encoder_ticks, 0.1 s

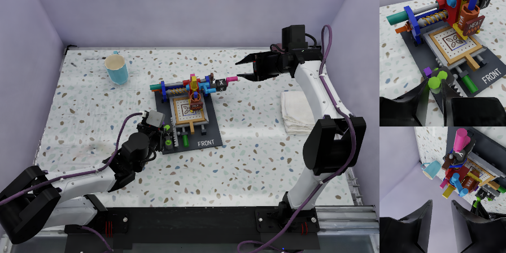R joints 3 102 94 -46 -30 84, 438 -161 231, 49 53 -70, -76 -14 -63, 33. L joints -47 69 19 34 -25 -7, 283 103 113, 90 -35 -26, -36 -93 1, 18. Camera -168 10 949, 48 0 -88, -1 -100 0
2084,3208,3120,1530,1708,2999,33,1515,2836,2263,2435,1769,1967,18

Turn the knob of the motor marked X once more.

2024,3292,3140,1572,1570,2909,34,1495,2839,2273,2420,1733,1957,0
